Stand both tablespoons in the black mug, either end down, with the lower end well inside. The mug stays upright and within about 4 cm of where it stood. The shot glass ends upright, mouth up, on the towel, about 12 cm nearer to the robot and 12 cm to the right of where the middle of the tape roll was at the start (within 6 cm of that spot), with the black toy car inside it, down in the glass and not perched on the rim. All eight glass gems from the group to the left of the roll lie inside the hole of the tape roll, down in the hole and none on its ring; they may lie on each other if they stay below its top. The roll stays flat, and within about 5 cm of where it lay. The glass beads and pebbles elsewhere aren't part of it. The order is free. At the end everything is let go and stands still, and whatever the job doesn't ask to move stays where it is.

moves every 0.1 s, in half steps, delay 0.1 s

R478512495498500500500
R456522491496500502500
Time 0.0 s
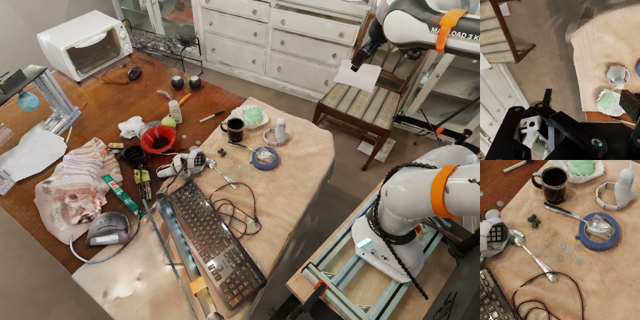C552 R595624438498594533430522433084e639564304

R420540484494502504500
R388552479492502506500
R371560477492504508500
R365564477492504508500
R365566477490504508500
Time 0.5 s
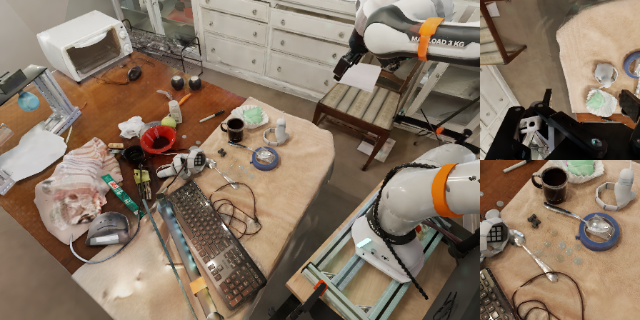C552 R578633433497596528429518432084e636562309

R366566479490504508500
R366566479490504508500
R366564479490504508500
R366564479490504508500
R366564479490504508500
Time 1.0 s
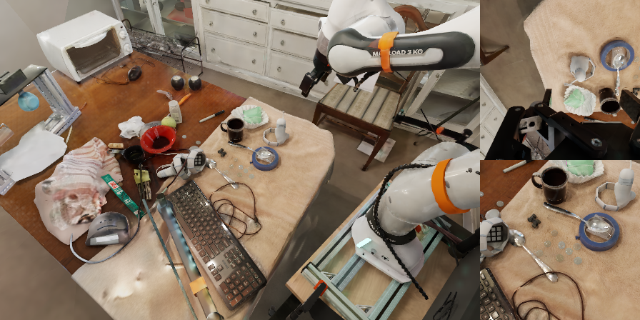C552 R555646428494597522428511431084e629557320

R364560481490506508500
R362560483490506508500
R362558485490506508500
R364556487490504508500
R384546491490504506500
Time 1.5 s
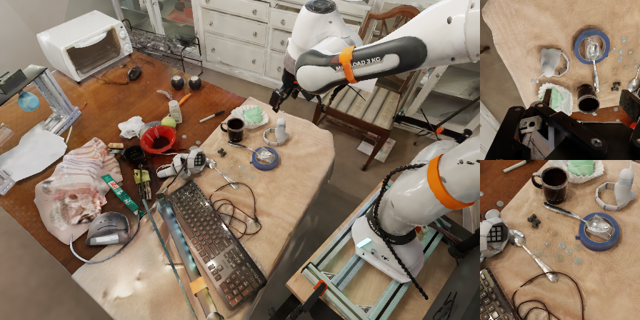C552 R532657422490598517427504432084e619554331

R402538496492504506500
R434520500494504504500
R458508505496504504500
R474498505
R482492504
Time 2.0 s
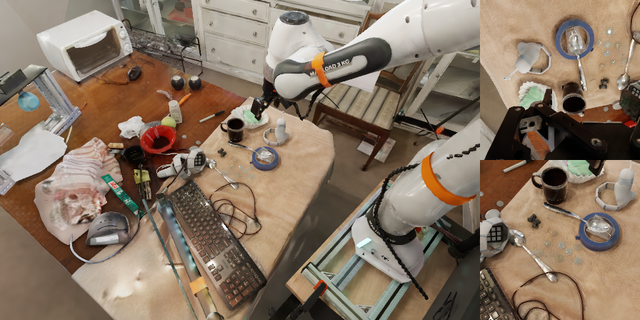C552 R522663421490599513427501432084e611553338

R484492502
R486494500
R488496500
R490498500
R494500500
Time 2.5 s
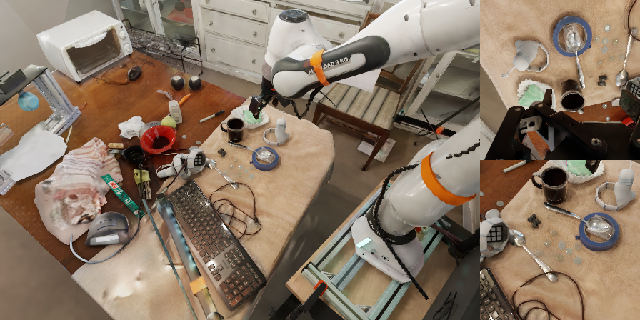C552 R521662422488598513426500433084e610553339

hold
hold
hold
hold
hold
R494524504502494500460
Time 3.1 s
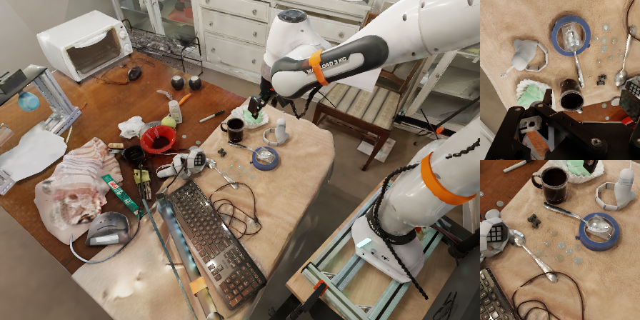C552 R520662422488598513426500433084e609553340

R488550506504488500460
R482578510506484500460
R482598510506480500462
R484602512506480498470
R486602512506480498479
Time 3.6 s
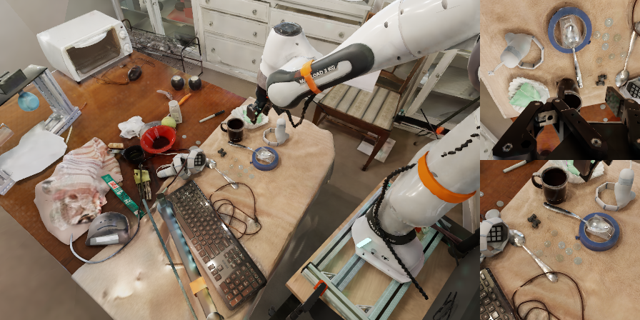C552 R516673423486598514429500430045e603554345

R486600514506480498488
R486596514506478498500
R486596514506478498500
R484596514508478498500
R482594514508478498500
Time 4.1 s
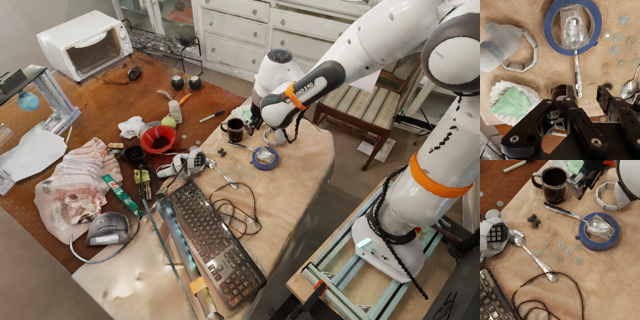C552 R512691425484597515435501424033e592558355

R482596514508478498500
R484592514506478498500
R486584514506478498500
R490564514506482498500
R494552514506482498500
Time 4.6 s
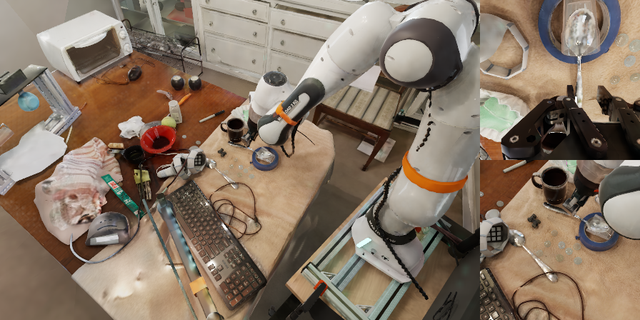C552 R509708426482597516441502419033e583564364

R498540512506480498500
R502534512506480498500
R504528510506482498500
R506524510506486498500
R506520510504488498500
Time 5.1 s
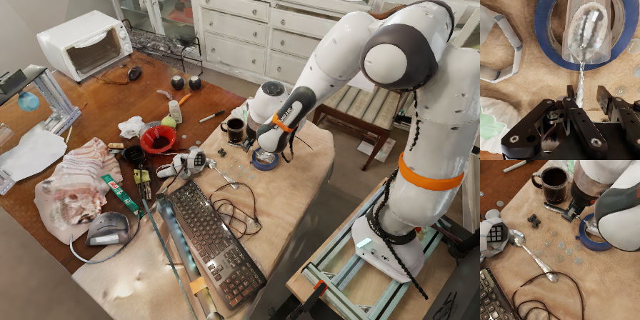C552 R508714426481597517445504416033e578568368

R508518510504490498500
R506512510504490498500
R508514510504492498500
R508514510504492498500
R508512510504492498500
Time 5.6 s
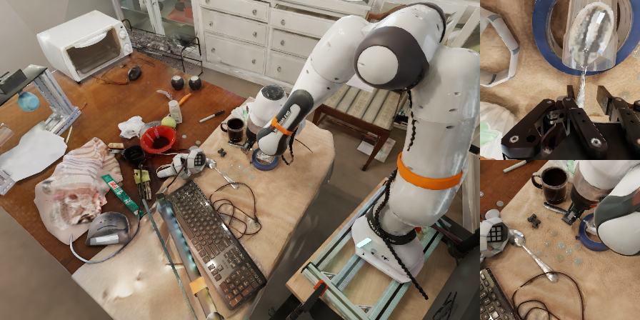C552 R508717426480597517446504416033e576570370

R506508508504492498500
R506504508504492498500
R506500506502492498500
R506498506502492498500
R506498506502492498500
